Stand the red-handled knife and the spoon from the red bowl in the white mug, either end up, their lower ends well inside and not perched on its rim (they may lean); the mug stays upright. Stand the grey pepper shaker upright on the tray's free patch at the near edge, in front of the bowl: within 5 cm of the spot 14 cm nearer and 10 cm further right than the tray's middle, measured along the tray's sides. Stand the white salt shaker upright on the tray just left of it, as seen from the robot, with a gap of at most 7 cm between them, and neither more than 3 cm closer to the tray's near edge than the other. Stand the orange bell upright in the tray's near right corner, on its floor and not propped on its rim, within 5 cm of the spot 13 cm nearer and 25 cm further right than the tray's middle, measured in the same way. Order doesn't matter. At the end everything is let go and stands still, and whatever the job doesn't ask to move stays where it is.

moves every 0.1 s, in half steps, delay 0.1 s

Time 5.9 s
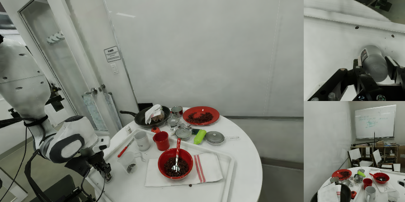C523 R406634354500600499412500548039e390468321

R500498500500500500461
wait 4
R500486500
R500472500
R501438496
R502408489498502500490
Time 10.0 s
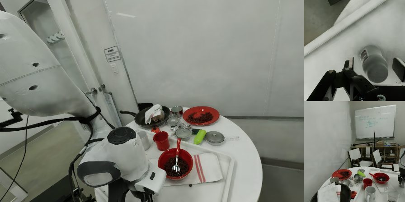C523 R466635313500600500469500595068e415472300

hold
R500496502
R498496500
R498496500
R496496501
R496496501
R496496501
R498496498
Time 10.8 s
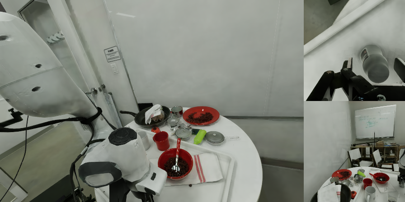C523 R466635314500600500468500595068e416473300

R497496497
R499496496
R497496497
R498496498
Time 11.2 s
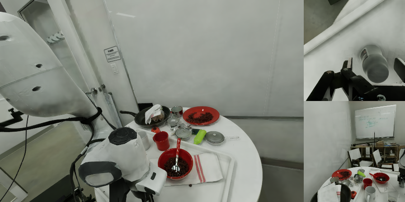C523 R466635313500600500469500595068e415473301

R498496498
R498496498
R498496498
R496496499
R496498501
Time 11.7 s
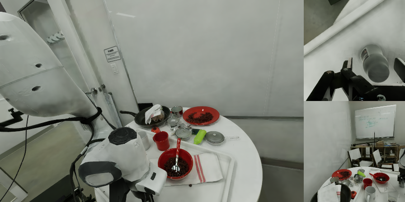C523 R466635313500600500469500595068e415472301

hold
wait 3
R500488500
R500476500
R500444500
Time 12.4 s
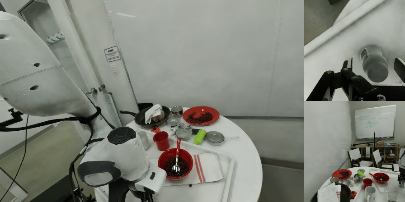C523 R466634313500600500469500595068e413471300

R498416498
R496378499
R494350499
R476372538500484500500
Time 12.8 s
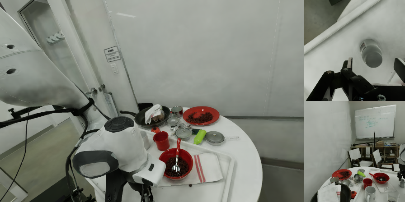C523 R467621314499600499470500595068e404465298

R460404577500468500500
R444448613500456500500
R440478633498450500500
R442494642498446500500
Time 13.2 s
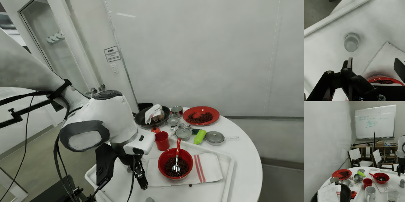C523 R461608329500600501453499588068e391458295

R448500643496444501500
R456500643496444501500
R463500646498442500500
R468504647498442500500
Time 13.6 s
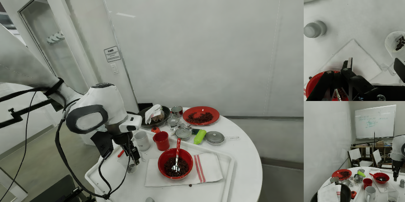C523 R450606351500600501431499573068e388458300

R468510649496440501500
R469516653496440501500
R470520657496440501500
R468524659496440501500
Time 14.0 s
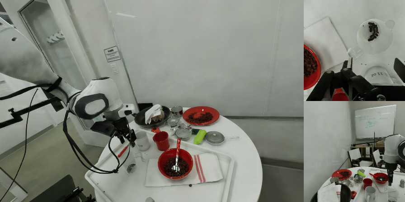C523 R441604372501600501414500550068e388460306

R468526659496440501500
R469528661496440501500
R469530663497440503500
R470534665497440503500
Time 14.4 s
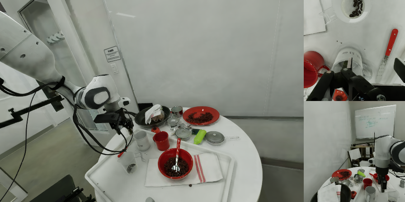C523 R432604397501600501402501520068e390466317

R468536667497440503500
R468542667498440500500
R469548669498442500500
R468556665498442502500
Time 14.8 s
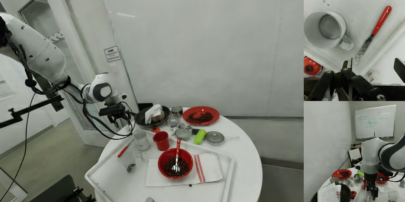C523 R425605417501600501400501495068e393473326

R470562665497444503500
R477572645498452502500
R487580626498460502500
R499580588498472502500
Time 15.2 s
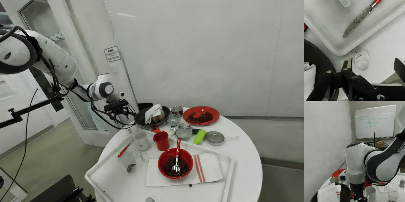C523 R418610437501600500404501471068e394483337

R507576560498480500500
R514558536498488500500
R515540523498492500500
R514526517
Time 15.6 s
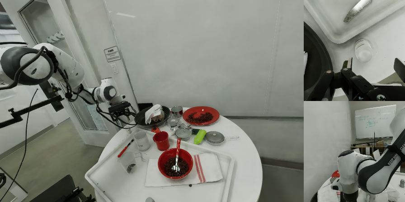C523 R418617443501600500406500465068e396491343

R513520513
R511520512
R510522510
R508522508
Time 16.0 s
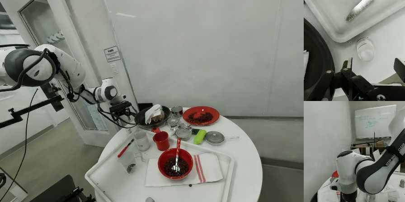C523 R419618443501600499407501463068e396493344

R506518507
R503510503
hold
R502496500
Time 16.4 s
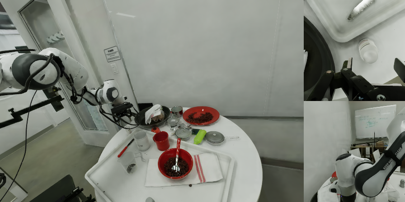C523 R419621444501600499407500463068e397495345

R502494498
R499494496
R499496496
R497498495
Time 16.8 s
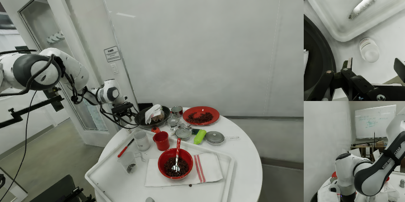C523 R419620445500600499407500463068e398496345

R499498494
R499498494
R499498494
R499498494
R500508498
R500520502
R501544504
R501568506
R502576508
R504576516
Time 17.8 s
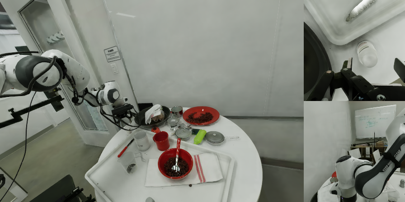C523 R418627442499600497408498462068e398498346

R509562521506502499500
R511550522507502496500
R512536524507502496500
R511528522507502496500
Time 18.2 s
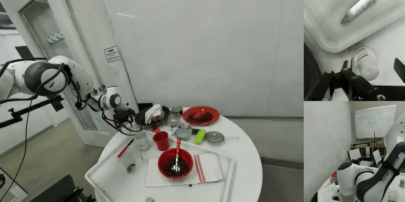C523 R418633442498600497408497462068e399502347

R509522523507502496500
R511518522507502494500
R511516522507502494500
R511514522505502495500
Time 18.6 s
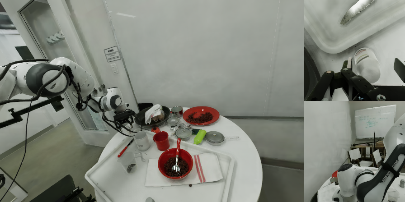C523 R418634442498600497408497462068e399503348

R509514521505502495500
R509514521505502497500
R508514519505502497500
R505510513
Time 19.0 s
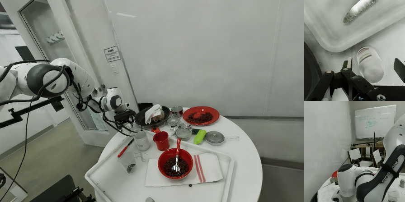C523 R419635443500600499408499462068e399503348

R502506508
R501500504
hold
hold
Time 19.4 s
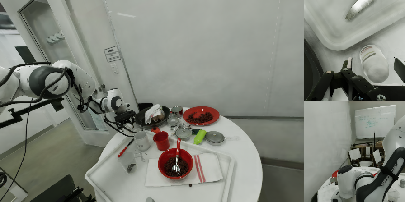C523 R419636445501600500407500462068e399505349

hold
R499498496
R497498497
R497498497
R497498497
R497498497
R497498497
R497498497498500500460
R497498497498500500460
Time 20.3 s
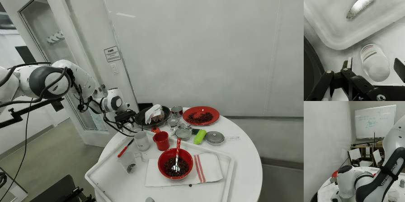C523 R419636445501600500407501463065e399505349

R497498497498500500460
R497498497498500500460
R497498497498500500460
R499498496498500500460
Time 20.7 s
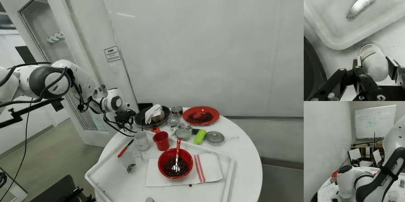C523 R419636445501600500407501463040e399505349

R499498496498500500460
R499498496498500500460
R499498496
R499498496
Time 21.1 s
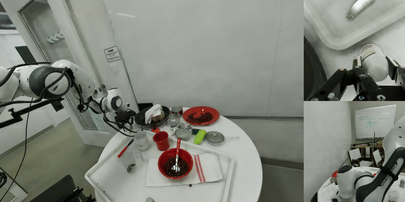C523 R419636445501600500407500462040e399505349

hold
hold
R500486500
R500472500
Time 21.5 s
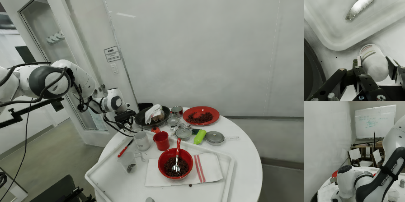C523 R419636444500600499407500462040e398504349

R500438500
R498408500
R500372484502506502490
R500348465502510502490
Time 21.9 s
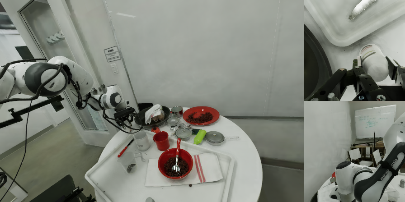C523 R420626446501600499407501463040e397498346

R509352422500522502490
R519364383500534502490
R526392351500544502490
R530412331500548502490
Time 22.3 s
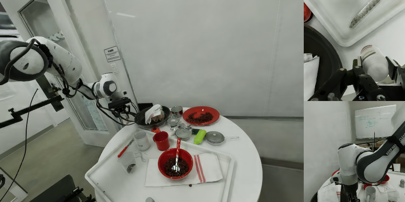C523 R424604432501600498402500481040e394481334

R530430323502552500490
R530440325504554499490
R531452327507554496490
R533458330509554496490
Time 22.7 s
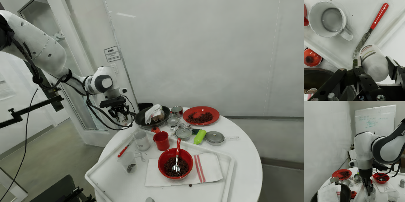C523 R430595407498600496400499509040e390467319

R536468332509556494490
R536472334509556494490
R537482336508556492490
R537488338508556492490
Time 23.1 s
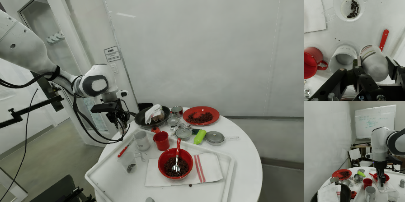C523 R435593385498600496406500534040e385460307

R538498342508556492490
R540506343508556492490
R541520347508556492490
R542530351508554492490
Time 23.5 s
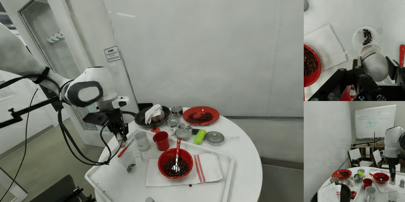C523 R441595356497600496423500563040e380455296

R542550359506552492490
R543564365506550490490
R541590382506546490490
R541614399505540493490
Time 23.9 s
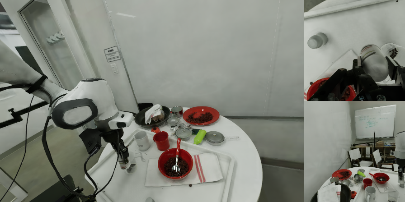C523 R445605334498600498442501582040e384456294

R535632429503528493490
R533644454501520494490
R530628479501508494490
R528610496
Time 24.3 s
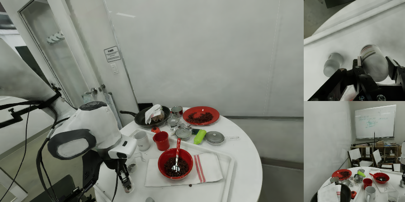C523 R446621325499600498453501588040e393460298

R529582510503496495490
R530560516505496495490
R531542518505494495490
R528530516505494495490
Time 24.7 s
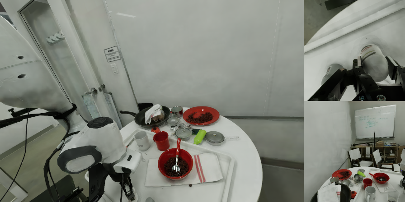C523 R446631324498600497454502589040e404466304

R526524517505494495490
R524520515505494495490
R524518515505494495490
R523518513505496495490
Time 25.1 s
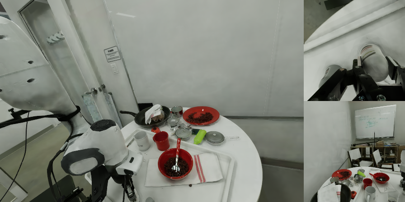C523 R447632325498600497454502589040e406468305

R523516513505496493490
R522516514505494493490
R522514514505494495528
R522512514505494495528
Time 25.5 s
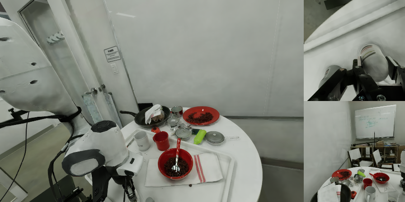C523 R447633324498600497454502589043e407468306

R522510516505494495528
R522510516505494495521
R517510511503496495512
R512508506
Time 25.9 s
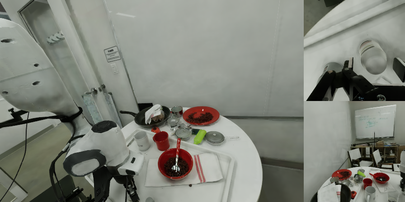C523 R449634326500600498452501588068e408469306

R505506503
hold
hold
hold
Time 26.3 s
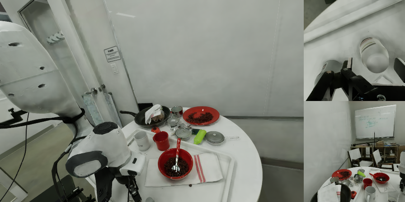C523 R450635326501600499452501588068e409470306

R500496500
R500496500
R500496500
R500496500
R500496498
R500496498
R500496498
R500496498
R500496498
R500496498
R498496498
R498496498
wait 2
R498498498
R495498497
R495500497
R498486498
R498474498
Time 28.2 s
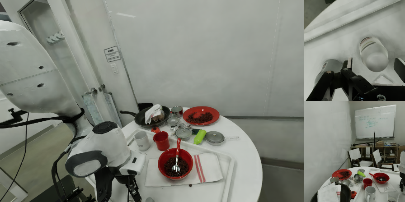C523 R450634326501600499452501588068e408469306

R500440500
R496410501
R495368503
R491338504
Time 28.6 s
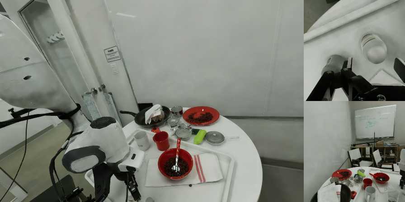C523 R451626326501600499452501588068e400464302

R498346544500488502500
R504368583500476500500
R514414624500466500500
R525454648496458501500
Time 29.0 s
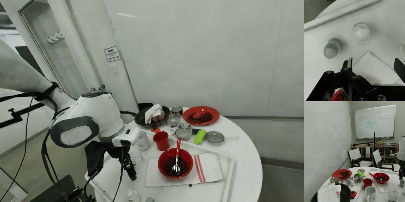C523 R452604336501600502444499583068e386456295

R535490664494454501500
R544512668492452502500
R551532671492450502474
R555542672493450504474
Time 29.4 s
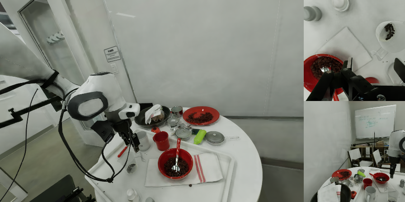C523 R454598360502600503427500569065e387458300

R558552674493450504477
R560556675492450502487
R559560677492450502500
R557564680492450502500
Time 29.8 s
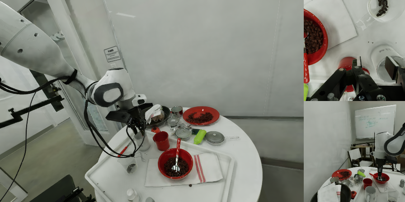C523 R460601388501600502411500546042e397468315

R557572680492450502500
R557578680494450501500
R558590674494452501500
R557600670494454501500
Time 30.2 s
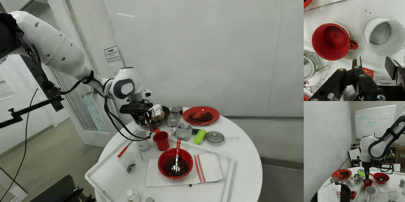C523 R464606409500600502404500526042e405480326

R552610646494462499500
R546616623494468499500
R537608584494478499500
R531594555496486499500
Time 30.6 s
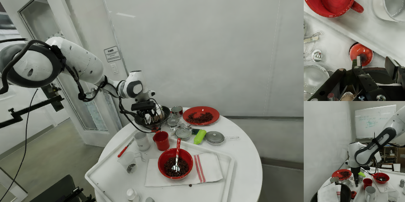C523 R469618428500600501400500509042e411498337

R525568529496492499500
R520546514496494499500
R514532507496496499500
R509526504
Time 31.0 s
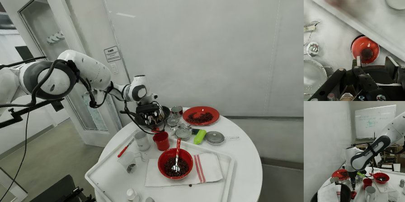C523 R471622431500600502400500508042e413505340

R506526501
R506530499496496499500
R504528499
R504522501
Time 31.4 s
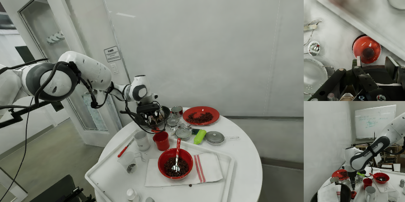C523 R471624431500600500400500506042e413507341

R504512501
hold
R502494500
R500492498
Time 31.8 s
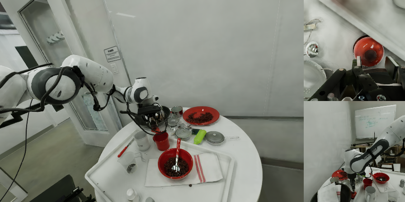C523 R472626432500600500400500506042e414509342

R497494497
R497496497
R497498495
R497498495
R497498495
R497498495
R497498495
R497506495
R497516495
R497526497
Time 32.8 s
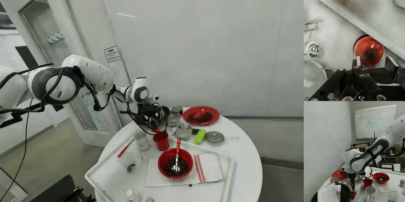C523 R472627431500600500400500506042e414509341

R500534498
R502538502
R506540507
R508536508
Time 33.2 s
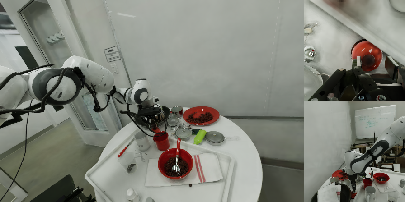C523 R470630429499600498400499506042e414510342

R511532512
R514526515505502497500
R514522517505502495500
R517518519505502495500
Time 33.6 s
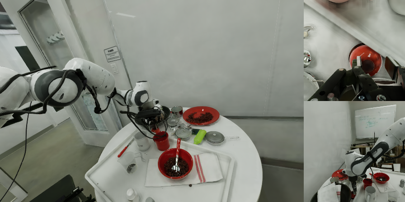C523 R469632428498600497400498506042e414511342

R517516521505502495500
R517516521505502495500
R517516521505502495500
R515516519505502495500
R514514517505502495500
